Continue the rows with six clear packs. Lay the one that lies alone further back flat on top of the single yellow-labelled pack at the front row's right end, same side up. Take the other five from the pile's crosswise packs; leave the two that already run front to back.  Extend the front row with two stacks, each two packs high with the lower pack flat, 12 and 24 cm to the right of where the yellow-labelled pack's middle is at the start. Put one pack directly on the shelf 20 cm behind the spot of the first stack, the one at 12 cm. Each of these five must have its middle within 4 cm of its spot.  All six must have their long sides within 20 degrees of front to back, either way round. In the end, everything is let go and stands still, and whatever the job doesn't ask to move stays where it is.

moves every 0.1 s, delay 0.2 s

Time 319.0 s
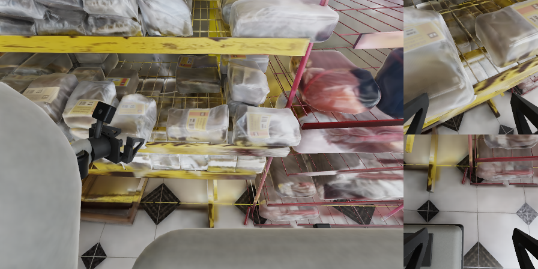C547 R584684295500579562600500501089e605583213 L449607350547549574585499447086e413521257

L514488513499520502500
L516492516500520502500
L521494517500521501500
L520496518500520501500
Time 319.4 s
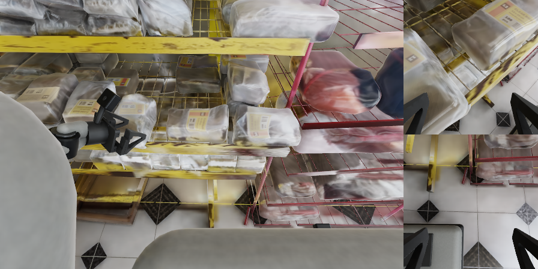C547 R584684295500579562600500501089e605583213 L453604353563552557567500426086e414521260

L520497517499520502500
L521500515499521502500
L521499516499521501500
L519501518500521500500
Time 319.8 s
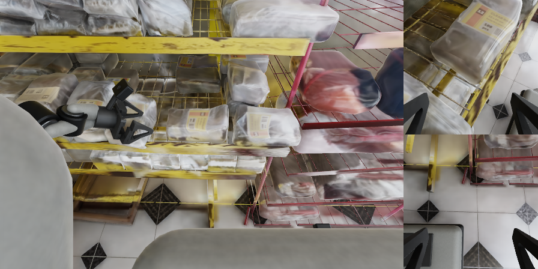C547 R584684295500579562600500501089e605583213 L460604359575556536543500410086e416525269

L517502518500519500500
L513502513500512500500
L511502510500510499500
L507502511501510499500
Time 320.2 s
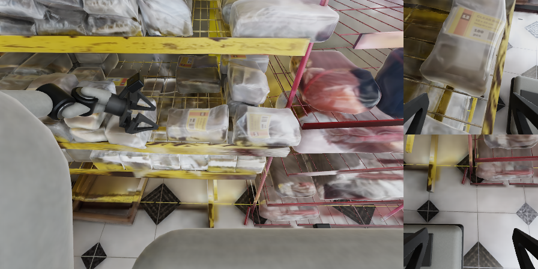C547 R584684294500579562600500501089e605583213 L465606366580558517521499402086e420532280

L505502513502508499500
L507502508501507499500
L506501507500506499500
L504498506501504499500
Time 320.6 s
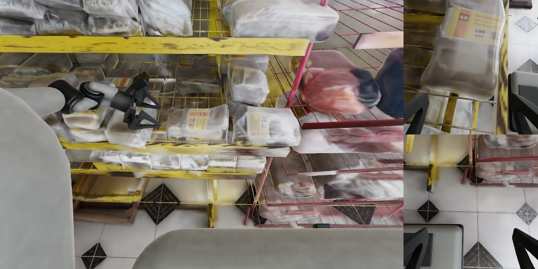C547 R584684295500579562600500501089e605583213 L466608369582557508510499401086e424537285

L503497506502504499500
L503499506501505499500
L503500508501505499500
L505499505501503499500
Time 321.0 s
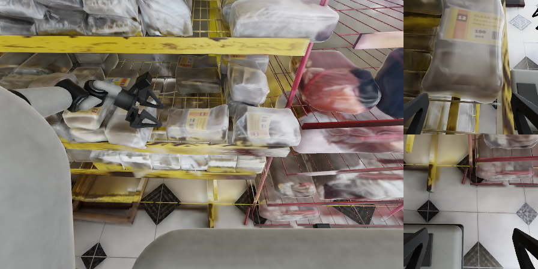C547 R584684295500579562600500501089e605583213 L466608371582557503505499400086e427540289

L505497502
L501496501
L501496501
L501496501
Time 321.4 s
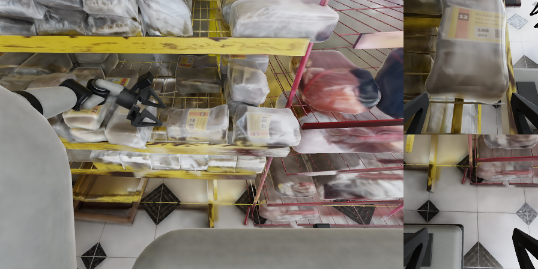C547 R584684295500579562600500501089e605583213 L467609372582557501502499400086e429542291

L501496501
L501496501
L501496501
L500497501
L500497501
L500498501
hold
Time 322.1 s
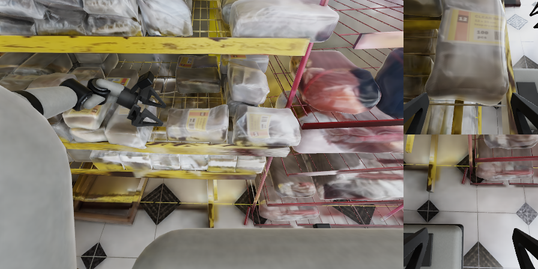C547 R584684295500579562600500501089e605583213 L468609373582557501502500400086e429542291

hold
L501501500500501503500
L502503500500501505500
L505506500500501511500
L509509499499501515500
L511510500500501517500
